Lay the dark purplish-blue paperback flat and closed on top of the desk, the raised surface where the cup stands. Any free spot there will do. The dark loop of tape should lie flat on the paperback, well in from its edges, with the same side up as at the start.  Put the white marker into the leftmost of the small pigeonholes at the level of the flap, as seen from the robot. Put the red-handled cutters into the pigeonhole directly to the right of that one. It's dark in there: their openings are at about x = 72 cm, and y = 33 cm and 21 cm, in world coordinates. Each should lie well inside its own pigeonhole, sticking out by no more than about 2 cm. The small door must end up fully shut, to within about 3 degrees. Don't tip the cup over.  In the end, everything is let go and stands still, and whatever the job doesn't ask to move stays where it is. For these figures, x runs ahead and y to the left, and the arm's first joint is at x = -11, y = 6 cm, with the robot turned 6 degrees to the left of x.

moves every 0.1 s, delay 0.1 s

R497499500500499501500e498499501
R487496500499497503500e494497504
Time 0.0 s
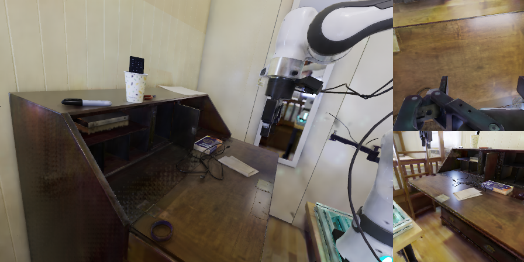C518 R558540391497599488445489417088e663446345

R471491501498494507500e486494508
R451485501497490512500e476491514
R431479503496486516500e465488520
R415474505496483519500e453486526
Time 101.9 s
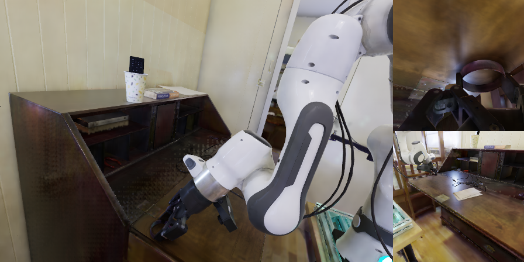C518 R489603354445584500501500400055e581464356

R502501500500501499460
R502501500
R502501500
R502501500
R502501500
R502490500
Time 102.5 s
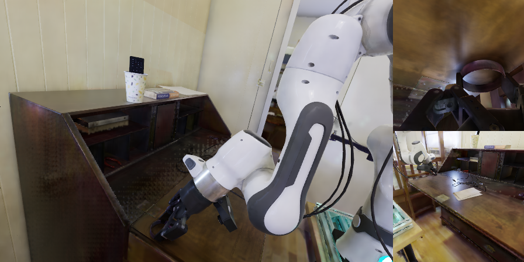C518 R489603353445584500502501400055e581463356

R502479500
R502463500
R501447500
R503436500
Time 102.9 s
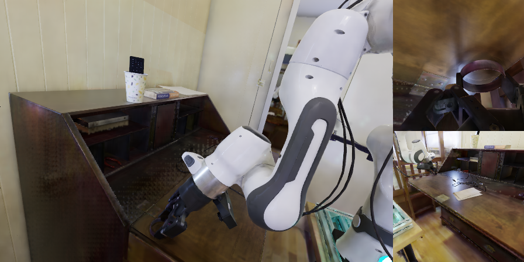C518 R488600354446584500502501400055e584461356

R507430499
R511447499
R514466499
R515483499
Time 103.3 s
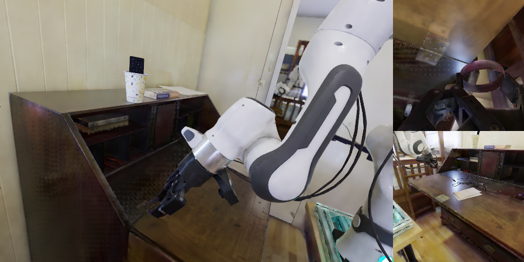C518 R486584354446584500501501400055e594453355

R513493500
R511496501
R508494500
R506493500
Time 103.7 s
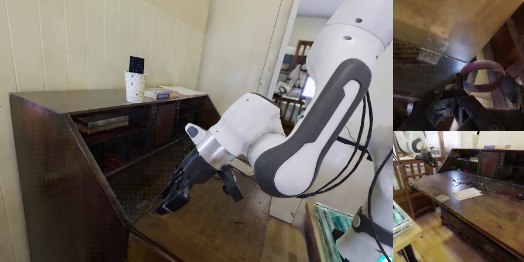C518 R488582354446584500501500400055e597451355

R504493499
R503495500
R501498500
hold
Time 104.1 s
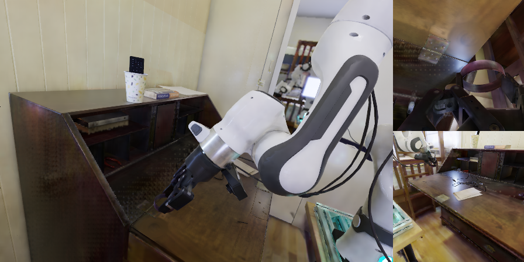C518 R489580354446584500500500400055e599450355

hold
R498501500
R498501500
R498501500
